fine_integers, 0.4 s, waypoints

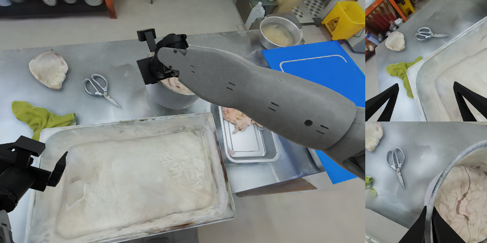R 679 -37 203, 44 30 -85, 41 -91 -12, 8. L 451 239 190, 79 -3 -62, -34 -85 -39, 89. Camera 321 -70 663, 37 -11 -92, -8 -99 8
67853,-3672,20296,-27683,-5445,-7484,763,45093,23928,18994,-25468,7398,-12522,8913

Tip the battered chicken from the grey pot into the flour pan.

67285,-2186,26783,-26043,-6467,-7017,0,45094,23900,18993,-25469,7404,-12525,8914
